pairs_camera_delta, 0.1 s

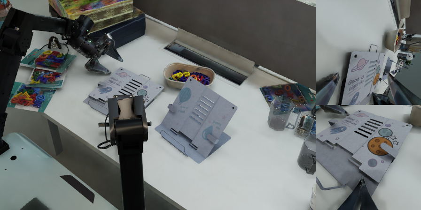R -110 48 1445, -4 -21 98, 100 -2 3, 0. L -165 -149 1592, 79 54 30, 57 -46 -68, 87. Camera 1054, 1 -72 -70

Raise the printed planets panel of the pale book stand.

R: position x=+1 y=+11 z=+2 rotation rx=-2.0 ry=+0.1 rz=-0.1 | L: position x=+11 y=+8 z=+0 rotation rx=+0.3 ry=-0.1 rz=+0.2 grip=+1
